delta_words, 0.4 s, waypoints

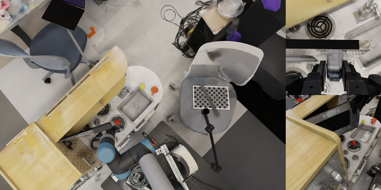R -204 1112 39, -14 90 40, 94 0 34, 20. Camera 1483, -1 98 21, 100 1 0

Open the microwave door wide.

R right 5 down 1 near 36 cw 7 close 10
